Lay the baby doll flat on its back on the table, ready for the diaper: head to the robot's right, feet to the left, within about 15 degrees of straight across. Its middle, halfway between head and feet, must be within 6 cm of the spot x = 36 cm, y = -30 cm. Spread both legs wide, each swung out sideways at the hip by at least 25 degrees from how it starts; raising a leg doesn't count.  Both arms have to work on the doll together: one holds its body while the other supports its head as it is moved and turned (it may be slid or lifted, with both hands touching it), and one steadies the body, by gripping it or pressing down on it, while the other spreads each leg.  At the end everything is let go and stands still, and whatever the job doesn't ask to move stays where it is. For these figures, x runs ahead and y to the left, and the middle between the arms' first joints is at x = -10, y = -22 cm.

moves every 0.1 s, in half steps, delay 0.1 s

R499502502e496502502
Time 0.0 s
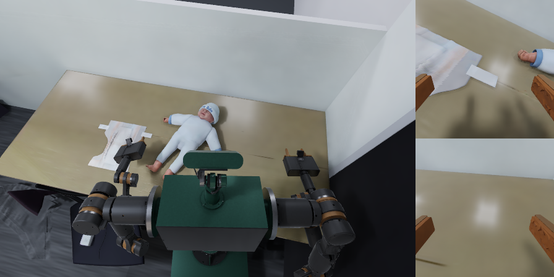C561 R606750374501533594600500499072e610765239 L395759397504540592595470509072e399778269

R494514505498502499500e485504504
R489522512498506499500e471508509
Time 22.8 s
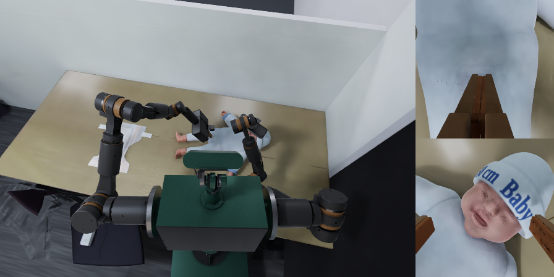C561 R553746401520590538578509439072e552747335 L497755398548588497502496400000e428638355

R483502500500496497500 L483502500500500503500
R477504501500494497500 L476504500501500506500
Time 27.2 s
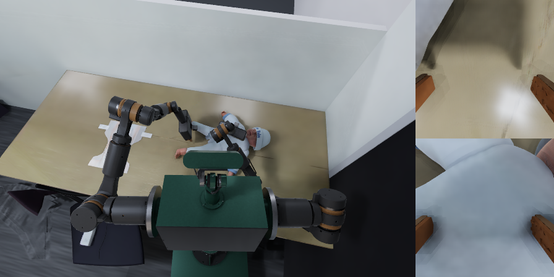C561 R530760403518590539590501456072e545748327 L469778414521598501506500400072e434652361

L499502519
L501502496
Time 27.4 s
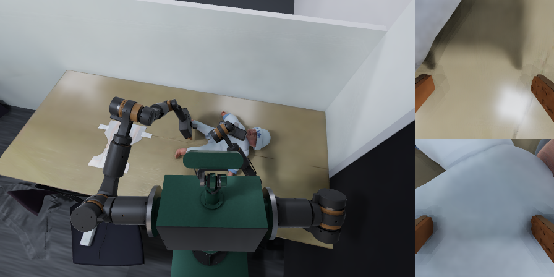C561 R530760403518590539590501456072e545748327 L468778417521598501506500400072e434654362

L502500477
L502500470
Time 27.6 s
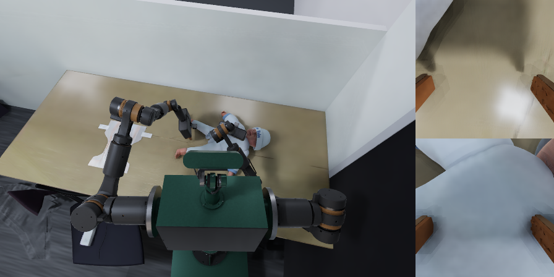C561 R530760403518590539590501456072e545748327 L468778416521598501506499400072e434654362

L501498471
L503498472
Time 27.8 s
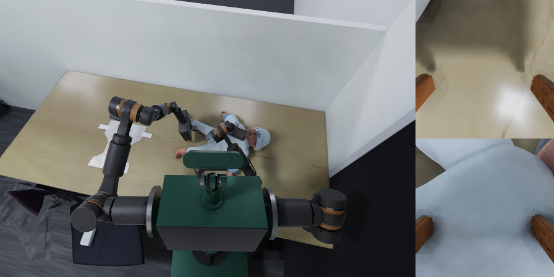C561 R530760403518590539590501456072e545748327 L468778412521598500506499400072e435652361

L502500484
L500500483
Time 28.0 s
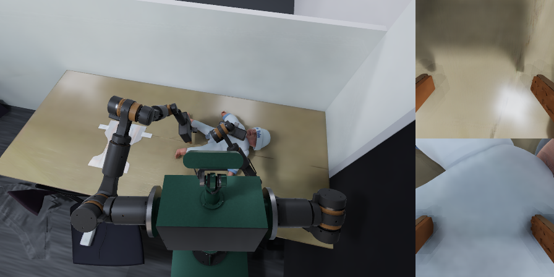C561 R530760403518590539590501456072e545748327 L468778410521598500506499400072e434650360

L502500474
L504498471
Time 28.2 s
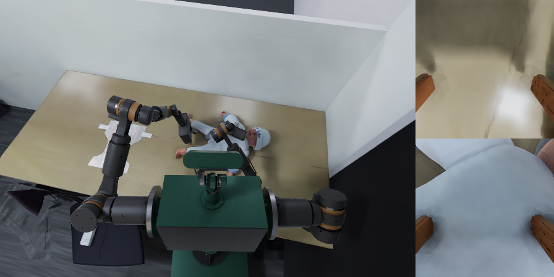C561 R530760403518590539590501456072e545748327 L468779408521598500506499400072e434649360

L503498472
L501500471
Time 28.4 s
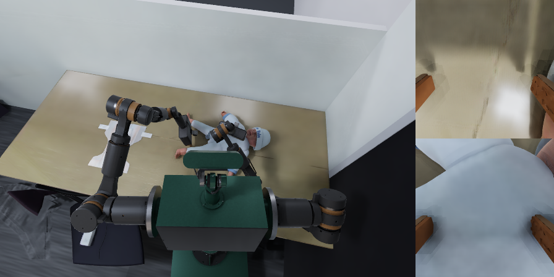C561 R530760403518590539590501456072e545748327 L469778405521598500506499400072e434648359

L500500483
L503498482
